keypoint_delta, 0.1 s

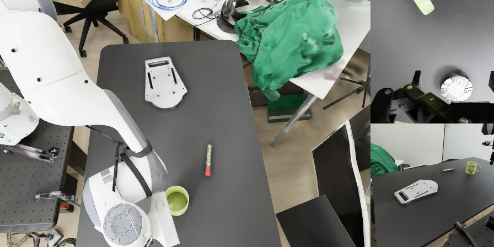R -135 819 34, -6 100 -2, 33 0 -94, 88. Camera 927, 0 89 46, 100 0 0

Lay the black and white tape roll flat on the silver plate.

R422511453541500512490500501
